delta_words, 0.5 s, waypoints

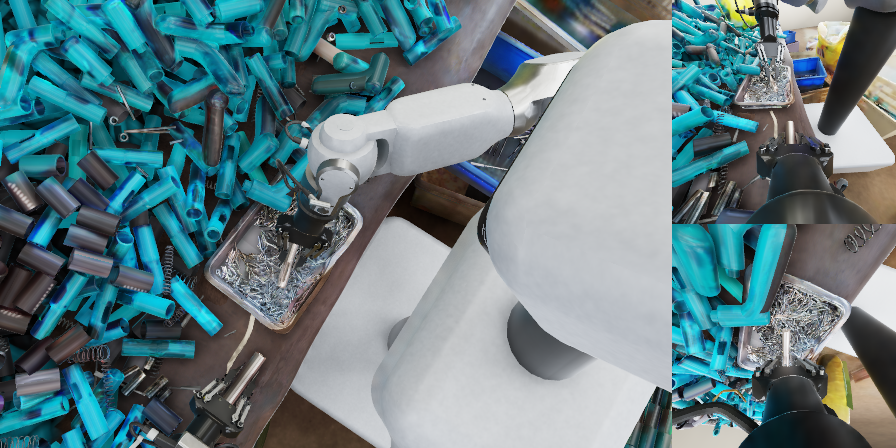R -82 1055 138, -32 85 -42, 94 21 -28, 19. L -149 1078 -41, 37 70 61, 82 7 -58, 26. Camera 1095, 0 98 19, 100 0 0

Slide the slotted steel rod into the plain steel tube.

R up 18 tipaway 0 close 19 L up 4 away 1 ccw 1 tipright 1 close 26
